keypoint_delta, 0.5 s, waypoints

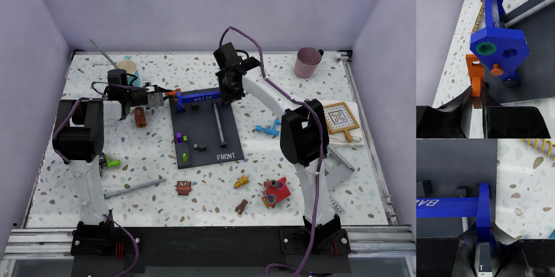R 69 867 628, -9 88 46, 99 1 16, 12. L -134 873 658, 93 21 31, 14 59 -79, 12. Camera 949, 0 88 48, 100 0 0

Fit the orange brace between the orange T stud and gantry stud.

R499500501512497507488497502 L500509487493492529497500505
